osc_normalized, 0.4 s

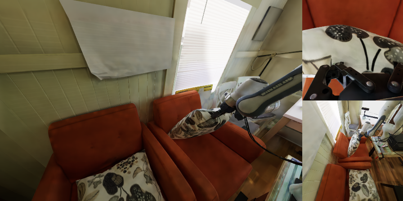R 478 -30 81, 29 -1 -96, 4 100 0, 88. Camera 256 663 548, 73 -45 -52, -50 -86 3

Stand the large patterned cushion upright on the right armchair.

[0.053, -0.006, 0.026, 0.000, 0.000, 0.000, -1.00]
